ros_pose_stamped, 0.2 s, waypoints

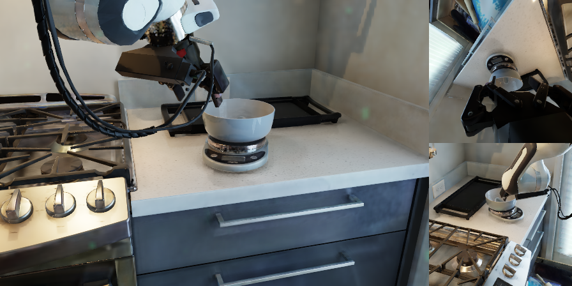R 653 -202 161, 49 -18 -85, 35 94 0, 89. Camera -89 -389 369, 91 19 -36, 21 -98 0
pose: {position: {x: 0.6533, y: -0.2018, z: 0.1610}, orientation: {x: 0.169, y: 0.948, z: -0.047, w: 0.267}}
gripper: {position: 0.0890}

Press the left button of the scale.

pose: {position: {x: 0.6428, y: -0.1987, z: 0.1630}, orientation: {x: 0.174, y: 0.950, z: -0.048, w: 0.257}}
gripper: {position: 0.0888}
